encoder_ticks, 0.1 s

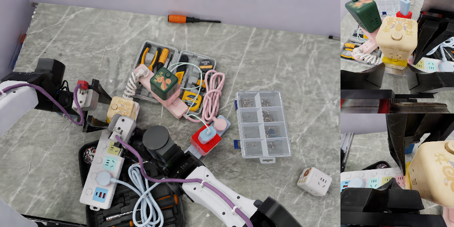R joints 53 119 65 34 -23 -8, 283 165 82, 21 92 -32, 97 -22 0, 0. L joints 4 111 71 -52 69 91, 348 184 96, 6 -94 -34, -100 -7 1, 62. Camera 157 -3 787, 30 5 -95, 15 -99 0
2646,3406,2785,2433,1782,1955,0,2096,3315,2857,1458,2839,3085,62

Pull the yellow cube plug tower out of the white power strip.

2648,3421,2776,2403,1790,1961,0,2097,3294,2878,1430,2898,3091,44
